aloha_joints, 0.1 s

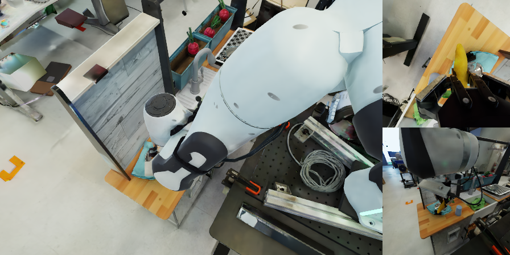R joints 38 47 -16 -115 26 159 58, 544 190 109, 1 -2 -100, 82 57 0, 22. Camera 316 408 848, 29 -43 -86, -83 -55 0
[0.657, 0.812, -0.271, -2.005, 0.453, 2.780, 1.007, 0.26]

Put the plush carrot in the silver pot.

[0.537, 0.653, -0.294, -2.150, 0.472, 2.785, 0.915, 0.00]
